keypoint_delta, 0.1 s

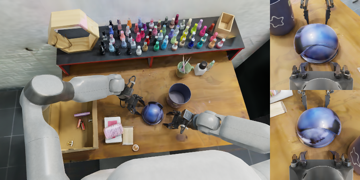R 178 1057 199, -46 86 20, 40 0 92, 61. L 42 1055 255, 52 82 -23, -40 0 -92, 63. Camera 1070, 0 94 34, 100 0 0

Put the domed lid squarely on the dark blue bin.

R500503499499500496502500505 L500504499502500505498500497
